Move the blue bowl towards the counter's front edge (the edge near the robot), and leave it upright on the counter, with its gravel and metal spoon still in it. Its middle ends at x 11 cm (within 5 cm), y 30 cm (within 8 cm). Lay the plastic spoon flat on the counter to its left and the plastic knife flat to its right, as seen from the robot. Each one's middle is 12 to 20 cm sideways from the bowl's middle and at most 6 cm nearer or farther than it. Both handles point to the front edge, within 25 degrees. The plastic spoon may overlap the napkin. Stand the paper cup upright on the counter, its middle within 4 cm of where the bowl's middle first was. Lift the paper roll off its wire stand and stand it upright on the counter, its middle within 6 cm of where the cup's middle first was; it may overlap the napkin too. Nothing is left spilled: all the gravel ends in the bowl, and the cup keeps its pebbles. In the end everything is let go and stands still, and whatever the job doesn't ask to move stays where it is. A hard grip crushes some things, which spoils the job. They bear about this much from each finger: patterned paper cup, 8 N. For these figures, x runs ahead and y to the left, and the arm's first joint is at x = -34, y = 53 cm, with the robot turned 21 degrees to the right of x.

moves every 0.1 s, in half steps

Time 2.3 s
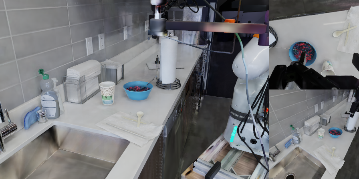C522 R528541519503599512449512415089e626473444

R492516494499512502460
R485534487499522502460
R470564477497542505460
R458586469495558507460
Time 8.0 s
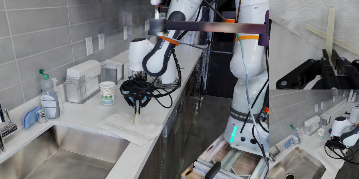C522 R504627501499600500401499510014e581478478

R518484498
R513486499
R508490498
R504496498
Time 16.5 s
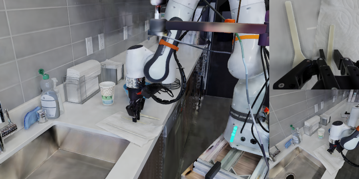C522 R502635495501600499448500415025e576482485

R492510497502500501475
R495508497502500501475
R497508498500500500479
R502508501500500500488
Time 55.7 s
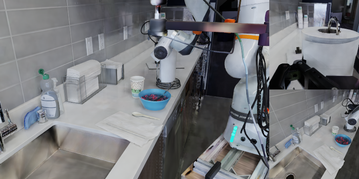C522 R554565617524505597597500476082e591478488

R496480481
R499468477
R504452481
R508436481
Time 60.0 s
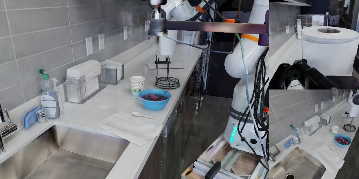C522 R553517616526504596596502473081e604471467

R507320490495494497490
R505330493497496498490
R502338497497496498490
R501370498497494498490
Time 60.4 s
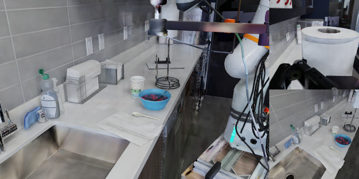C522 R554491614527504596596502473081e608470461

R500398500497494498490
R501440503495494497490
R501472503495494497490
R491488477497494498490
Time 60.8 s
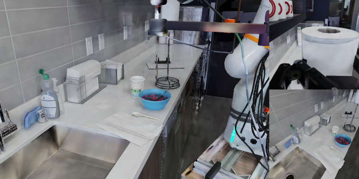C522 R554481615526504596596501473080e609470459

R484494453497496498490
R467490407497494498490
R459488365
R444512338499490497490
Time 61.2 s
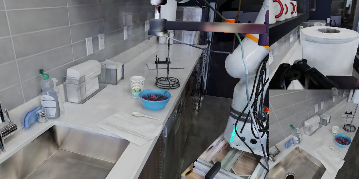C522 R547480605524505597597502476080e611470455

R436536325499484497490
R428578341501476496490
R426606361501472498490
R422626381503468499490
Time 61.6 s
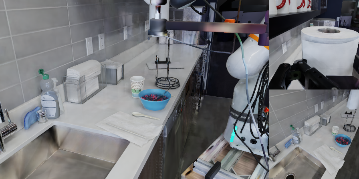C522 R532490583513506599599499487080e616471445

R417630392506464502490
R411628397506462502490
R405626398508460503490
R397622402505460503490
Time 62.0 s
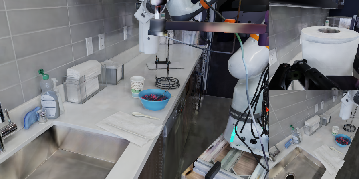C522 R518509568497504600600499503080e616472444

R390624410505462503490
R379626422503466502490
R370626432503468502490
R361626445505474503490
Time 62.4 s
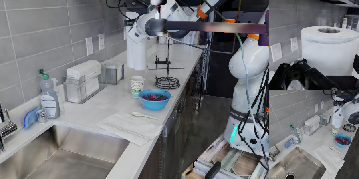C522 R501528555481503598598499519080e609471448

R352626454505478503490
R341624463502480504490
R332624469502482504490
R339622476502484504490
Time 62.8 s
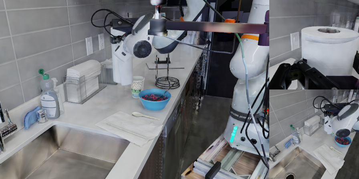C522 R482545548472502596596498528080e593472462

R347624479502486504490
R380624488499490504490
R409622491499492504490
R442610496502494504490
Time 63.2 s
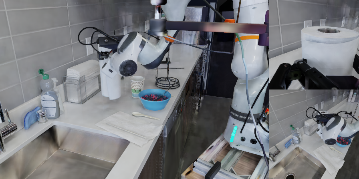C522 R467564546469503595595499531080e576480476

R461598497504494505490
R472572498504494505490
R480550498504494505490
R481524499505492503490
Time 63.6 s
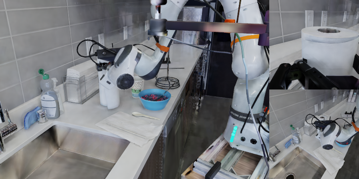C522 R465575546470503595595499530080e568486482

R482508498505492503490
R486508495503492502490
R486508495502492504490
R487508494502492504490
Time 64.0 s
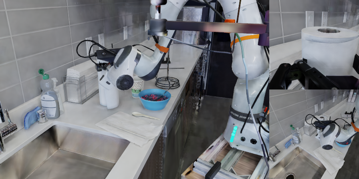C522 R465575546469502595595499531080e567487482

R487508494503492502490
R489508495502494501490
R493506495
R495506497
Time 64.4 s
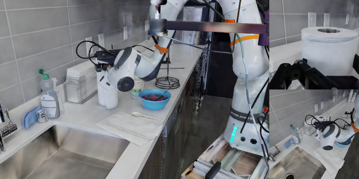C522 R463576546467500595595500533080e566487482

R498506496
R499506497
R499506497
R501506498
R501506498
R500506500
R501506498
R500506500
R500506500
R500506500497500501514
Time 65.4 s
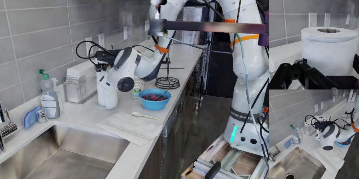C522 R463576546467500594594500533080e566487482

R500506500497500501509
R501506498497500501509
R503494502
R507482497
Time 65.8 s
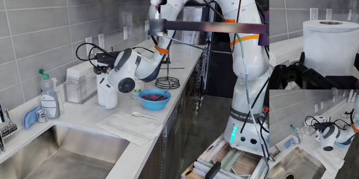C522 R463579545466503594594501534089e566488482

R511478488
R517478473
R522478454
R541478416
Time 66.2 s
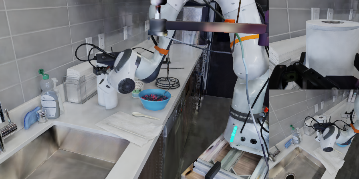C522 R462579541465503594594501535089e565487481

R557476382504504501500
R571472355506504499500
R580466341507504500500
R576462365507504500500
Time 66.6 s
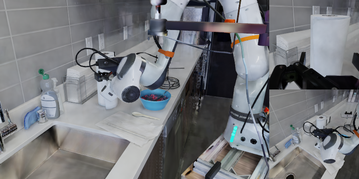C522 R468581520465504594594501535089e566485474

R569462392509504501500
R553464441506504502500
R541468480506504502500
R532470500506506502500
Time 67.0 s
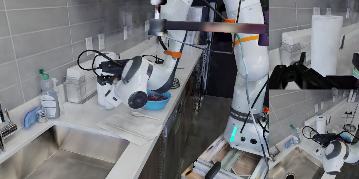C522 R472579509464504593593501536089e567483469

R529472508506506502500
R526474508506506502500
R526474508507506500500
R521478505504504501500
